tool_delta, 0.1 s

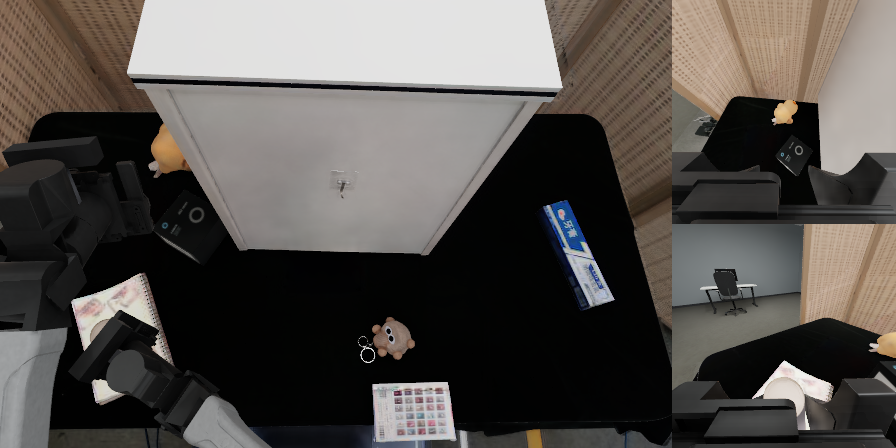R -385 817 97, -83 26 50, 52 0 86, 57. L -305 600 257, -11 61 79, 99 1 13, 74. Camera 906, 2 93 36, 100 -3 0

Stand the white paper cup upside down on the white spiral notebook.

R480500504500497500517 L500500500500500500501
